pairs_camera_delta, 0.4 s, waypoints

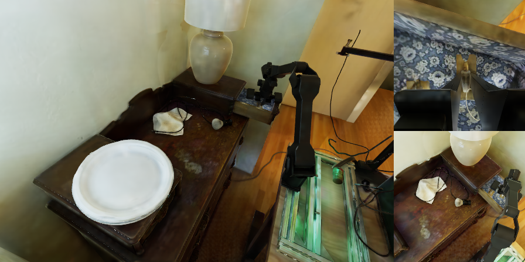R 360 -154 1087, -1 50 87, 98 17 -9, 12. Camera 610, 6 -75 -65

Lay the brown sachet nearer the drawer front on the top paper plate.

position x=+0 y=+0 z=+1 grip=-10
